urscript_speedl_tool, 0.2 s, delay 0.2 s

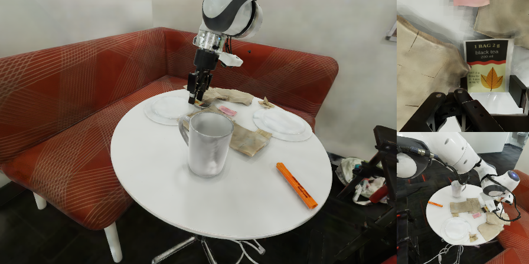R 17 323 611, -17 97 -20, -47 -26 -85, 55. Camera 341, 5 60 80, 100 -8 0

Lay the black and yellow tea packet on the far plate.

speedl(in_tool([-0.098, 0.103, -0.117, 0.35, -0.18, -0.01]), a=5)
rq_move(214)
